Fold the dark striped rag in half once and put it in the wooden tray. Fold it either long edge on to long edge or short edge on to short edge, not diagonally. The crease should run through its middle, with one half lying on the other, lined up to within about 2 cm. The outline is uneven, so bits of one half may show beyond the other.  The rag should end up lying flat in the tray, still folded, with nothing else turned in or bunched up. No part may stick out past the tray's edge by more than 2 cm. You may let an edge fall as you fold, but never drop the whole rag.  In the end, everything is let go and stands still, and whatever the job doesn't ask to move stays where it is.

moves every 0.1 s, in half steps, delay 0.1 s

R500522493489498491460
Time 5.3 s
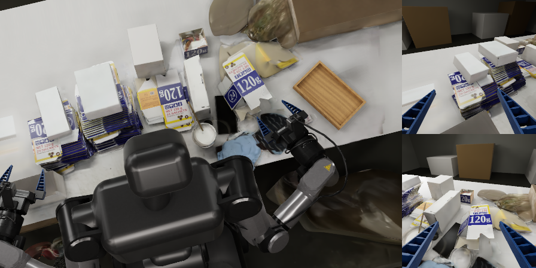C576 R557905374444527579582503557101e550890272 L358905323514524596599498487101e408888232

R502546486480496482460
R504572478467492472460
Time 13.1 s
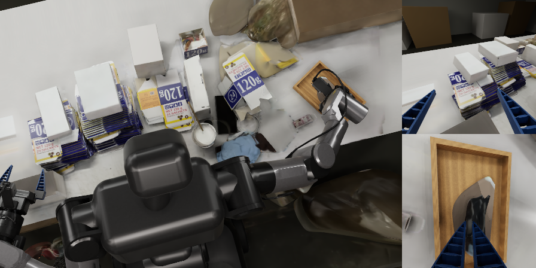C576 R621955399505592539567468567009e581865323 L358905323514524596599498487101e408888232

R494508499
R499496506
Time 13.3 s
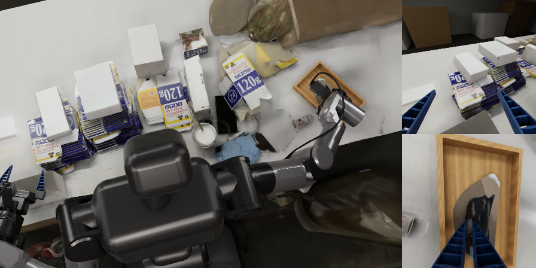C576 R620958398505592538567469567009e580867322 L358905323514524596599498487101e408888232

R500496507
R500496507
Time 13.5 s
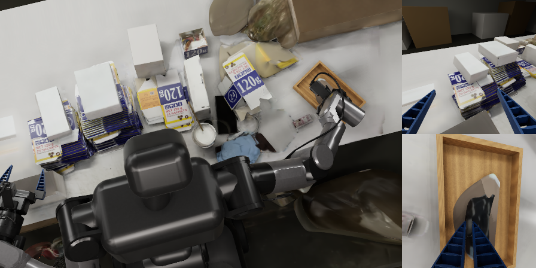C576 R620958398505592538567468567009e580867322 L358905323514524596599498487101e408888232

R499496506
R500498503
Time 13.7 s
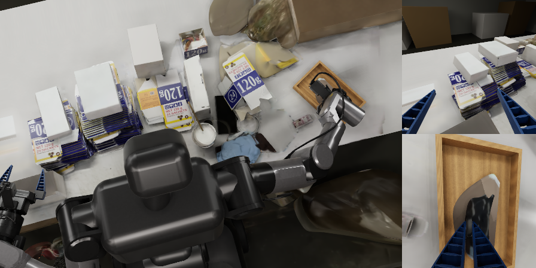C576 R620958398505592539567468567009e580867322 L358905323514524596599498487101e408888232

R500498503
hold
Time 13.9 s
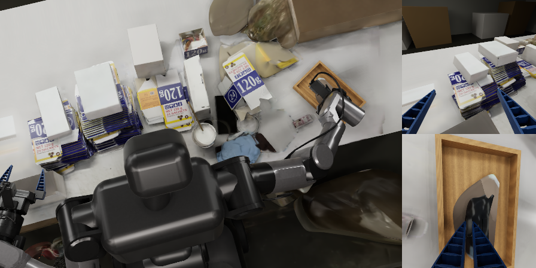C576 R620957399505592539567468567009e580867322 L358905323514524596599498487101e408888232

hold
R500498500501500502514
R500498500501500502511
R502492499500500500511
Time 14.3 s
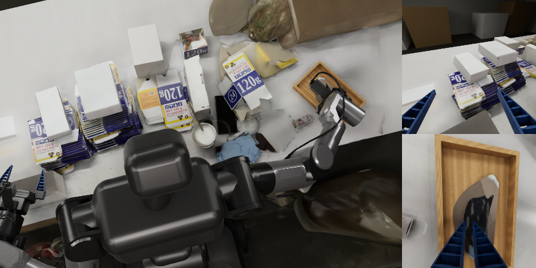C576 R620957399505592540567468567015e580867322 L358905323514524596599498487101e408888232

R500486497
R499462496500500500515
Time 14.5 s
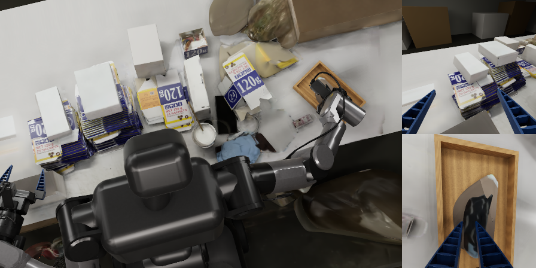C576 R620957399505592539567468567020e580867322 L358905323514524596599498487101e408888232

R500444490500500500513
R503422488499498498507
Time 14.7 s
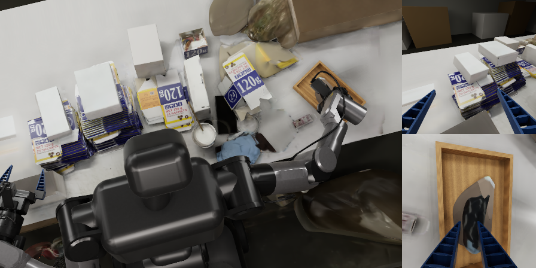C576 R620952399504592540568468566030e583864319 L358905323514524596599498487101e408888232

R501410484
R501418487
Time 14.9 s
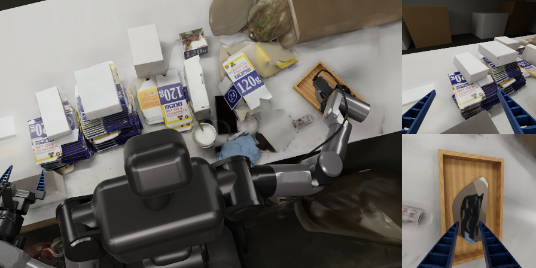C576 R620944398504592539568468566034e586860315 L358905323514524596599498487101e408888232

R501436487
R500468490
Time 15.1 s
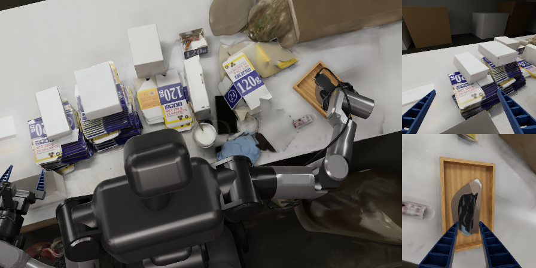C576 R620936397505592539567468567034e589855312 L358905323514524596599498487101e408888232

R502490496
hold
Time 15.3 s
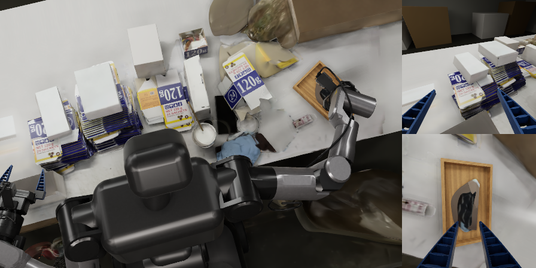C576 R620933396505592539567468567034e590853310 L358905323514524596599498487101e408888232

hold
hold
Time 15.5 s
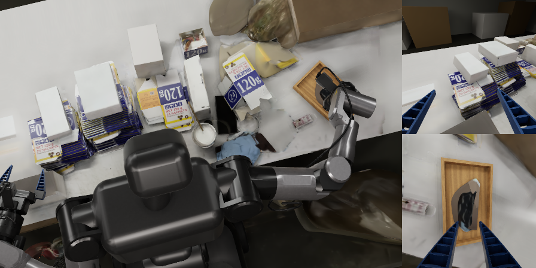C576 R620933396505592539567468567034e590853310 L358905323514524596599498487101e408888232

hold
hold
hold
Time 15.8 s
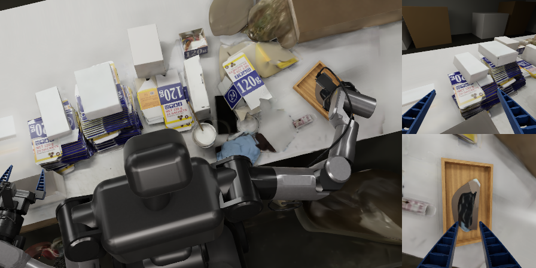C576 R620933396505592539567468567034e590853310 L358905323514524596599498487101e408888232

hold
hold
